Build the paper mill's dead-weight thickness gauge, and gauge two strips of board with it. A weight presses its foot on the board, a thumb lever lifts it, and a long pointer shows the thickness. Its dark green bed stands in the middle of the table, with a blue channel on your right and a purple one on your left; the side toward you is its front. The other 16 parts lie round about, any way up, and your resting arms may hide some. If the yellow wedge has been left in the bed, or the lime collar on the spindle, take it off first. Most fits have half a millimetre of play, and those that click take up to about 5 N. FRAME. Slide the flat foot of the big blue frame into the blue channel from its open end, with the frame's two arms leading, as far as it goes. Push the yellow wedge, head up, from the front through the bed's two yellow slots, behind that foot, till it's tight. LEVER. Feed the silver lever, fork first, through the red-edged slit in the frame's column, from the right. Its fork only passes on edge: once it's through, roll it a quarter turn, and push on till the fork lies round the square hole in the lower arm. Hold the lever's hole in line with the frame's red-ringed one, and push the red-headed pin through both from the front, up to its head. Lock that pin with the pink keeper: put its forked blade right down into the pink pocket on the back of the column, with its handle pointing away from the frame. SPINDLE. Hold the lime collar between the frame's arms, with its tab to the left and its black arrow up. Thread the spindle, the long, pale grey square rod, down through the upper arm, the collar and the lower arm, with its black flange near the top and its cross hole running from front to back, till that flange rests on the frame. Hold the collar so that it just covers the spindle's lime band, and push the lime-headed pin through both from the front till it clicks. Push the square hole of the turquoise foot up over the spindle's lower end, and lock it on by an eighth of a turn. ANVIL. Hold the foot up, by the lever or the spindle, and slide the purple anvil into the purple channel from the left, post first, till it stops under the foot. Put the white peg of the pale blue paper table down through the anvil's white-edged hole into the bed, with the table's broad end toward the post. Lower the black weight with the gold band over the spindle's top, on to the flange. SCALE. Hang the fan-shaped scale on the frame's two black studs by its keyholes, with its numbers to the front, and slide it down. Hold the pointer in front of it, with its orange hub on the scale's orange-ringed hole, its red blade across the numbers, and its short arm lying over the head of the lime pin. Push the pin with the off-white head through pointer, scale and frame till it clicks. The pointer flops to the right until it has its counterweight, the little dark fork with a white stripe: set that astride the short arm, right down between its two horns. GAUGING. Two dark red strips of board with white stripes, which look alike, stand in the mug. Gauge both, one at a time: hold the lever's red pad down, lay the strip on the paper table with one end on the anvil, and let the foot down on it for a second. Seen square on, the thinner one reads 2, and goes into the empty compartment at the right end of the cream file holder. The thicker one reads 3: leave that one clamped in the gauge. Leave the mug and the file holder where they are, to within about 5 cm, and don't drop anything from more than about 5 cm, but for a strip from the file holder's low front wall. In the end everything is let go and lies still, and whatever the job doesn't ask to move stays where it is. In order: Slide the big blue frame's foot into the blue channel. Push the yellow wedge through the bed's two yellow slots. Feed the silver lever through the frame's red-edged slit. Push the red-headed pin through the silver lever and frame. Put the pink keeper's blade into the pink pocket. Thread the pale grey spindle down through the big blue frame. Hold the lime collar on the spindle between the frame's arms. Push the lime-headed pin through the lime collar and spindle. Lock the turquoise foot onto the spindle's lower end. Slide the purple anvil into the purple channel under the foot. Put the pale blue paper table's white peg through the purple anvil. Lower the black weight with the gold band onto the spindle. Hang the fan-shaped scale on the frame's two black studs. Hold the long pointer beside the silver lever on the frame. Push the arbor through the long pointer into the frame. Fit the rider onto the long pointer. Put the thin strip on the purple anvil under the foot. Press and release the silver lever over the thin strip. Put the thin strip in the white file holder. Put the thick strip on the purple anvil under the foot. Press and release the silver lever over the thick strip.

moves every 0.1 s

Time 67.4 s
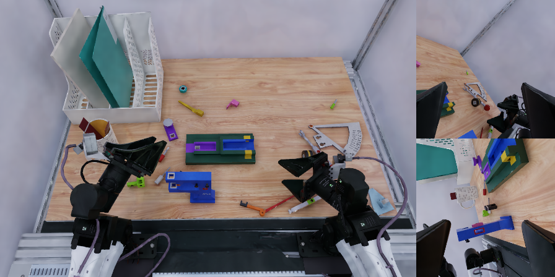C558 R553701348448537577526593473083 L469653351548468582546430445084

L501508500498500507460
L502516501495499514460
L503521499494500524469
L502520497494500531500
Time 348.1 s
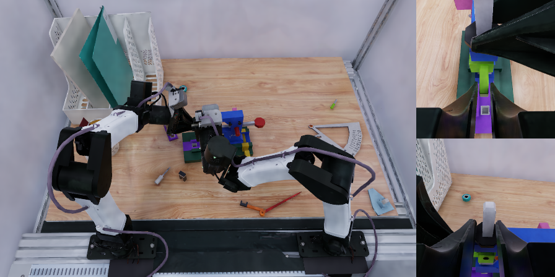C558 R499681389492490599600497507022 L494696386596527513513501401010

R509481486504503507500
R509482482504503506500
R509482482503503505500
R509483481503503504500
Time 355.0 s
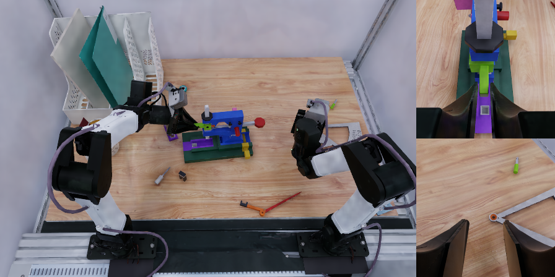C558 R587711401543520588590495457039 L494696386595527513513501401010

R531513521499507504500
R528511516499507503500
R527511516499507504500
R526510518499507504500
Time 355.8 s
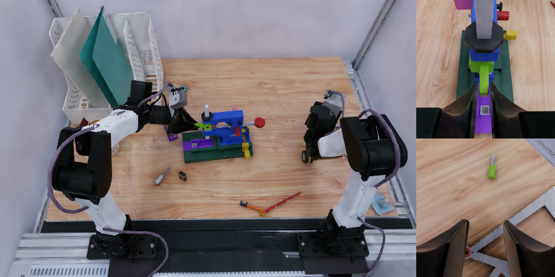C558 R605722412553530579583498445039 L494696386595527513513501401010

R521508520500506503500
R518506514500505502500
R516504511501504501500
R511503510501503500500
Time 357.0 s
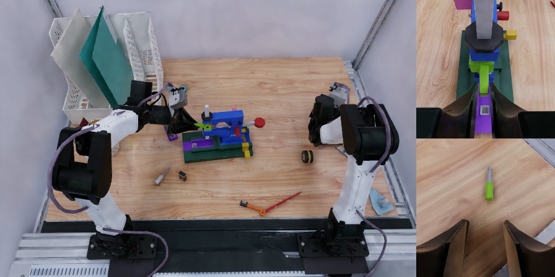C558 R612728422556533576580499440039 L494696386595527513513501401010

R505496502502502499500
R504496501502502498500
R503495501502502498500
R503495501502502498500
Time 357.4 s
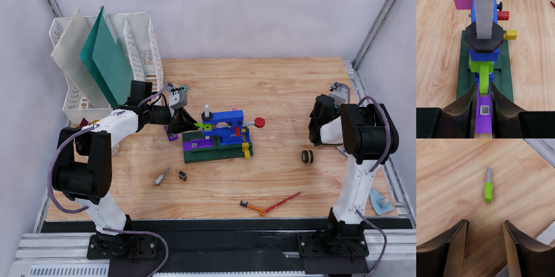C558 R613728422556534575580499440039 L494696386595527513513501401010

R503494501503502498500
R504494501503502498500
R504494501503502499500
R504494501502502499500
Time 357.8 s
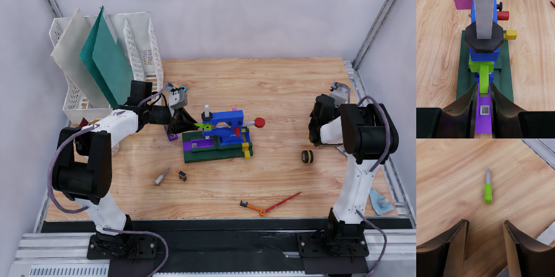C558 R613728423557533575580500440039 L494696386595527513513501401010

R502496501
R501497501
R501497501
R501498501
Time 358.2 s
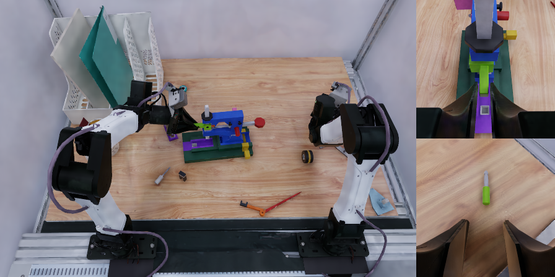C558 R614727423558532575579500439039 L494696386595527513513501401010

hold
hold
R502499503500499500486
R505499505500499500486
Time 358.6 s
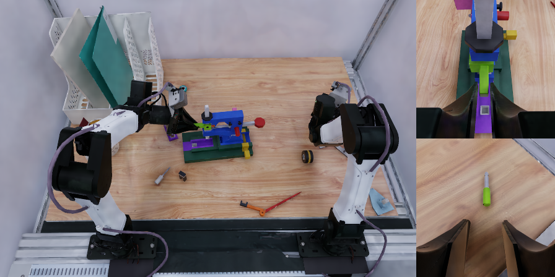C558 R614726423558531575579500439031 L494696386595527513513501401010

R508499508500499500489
R509501509
R507505510
R504509509498498500500
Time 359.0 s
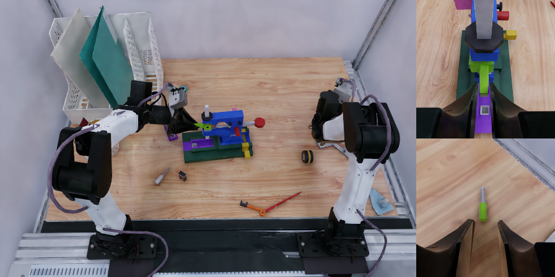C558 R618724426560529575578501437026 L494696386595527513513501401010

R501510507497498500500
R500511505497497501500
R501510505498498501500
R502509505498498501500
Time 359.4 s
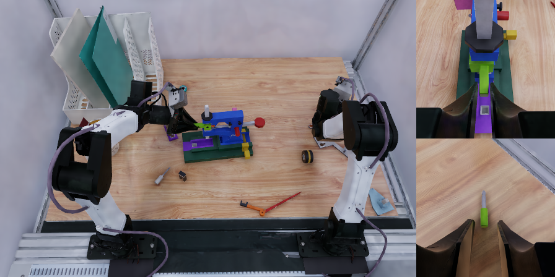C558 R619726428560529574578500437026 L494696386595527513513501401010

R502512505498498501500
R501513503498498501500
R499512502498497501500
R498508501498497501500
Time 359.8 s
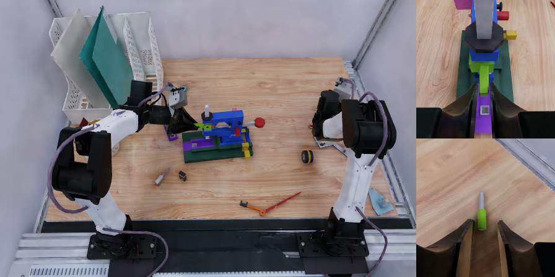C558 R620728429561530574577499437026 L494696386595527513513501401010

R497504502499497501500
R497503502
R497502502
R497503502
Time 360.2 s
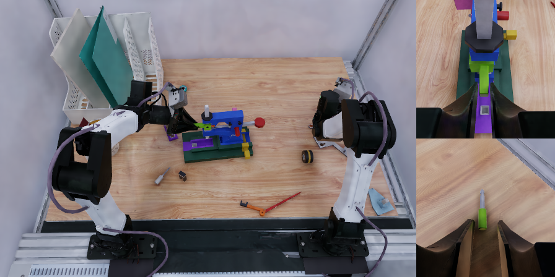C558 R620728429560530574578499437026 L494696386595527513513501401010

R498503501
R499502501
R499502500
R500502500
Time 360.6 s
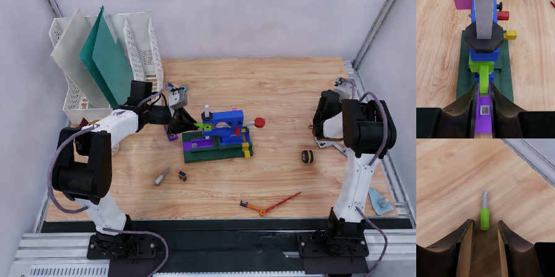C558 R619729429558531575579500439026 L494696386595527513513501401010

hold
hold
hold
hold
hold
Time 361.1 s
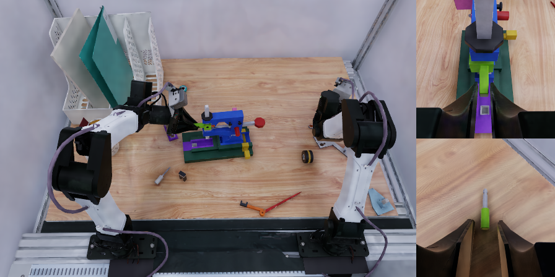C558 R619729430558531575579500439026 L494696386595527513513501401010

R500500499500501500474
R500500499500501500474
R500500499500501500483
R500500499500501500491
